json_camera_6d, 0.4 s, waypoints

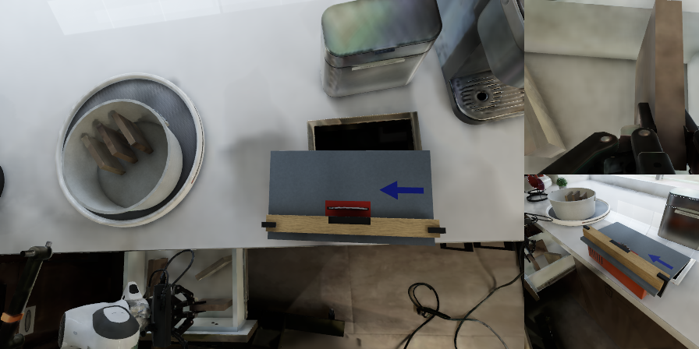R -171 368 924, 71 13 69, 5 97 -24, 17. Camera 881, -16 -18 -97
{"arm": {"position": [-0.171, 0.368, 0.924], "rotation": [0.703, -0.205, -0.681, 0.054, 0.970, -0.236], "gripper": 0.017}}

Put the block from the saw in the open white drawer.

{"arm": {"position": [-0.166, 0.370, 0.946], "rotation": [0.711, -0.183, -0.679, 0.050, 0.976, -0.211], "gripper": 0.000}}
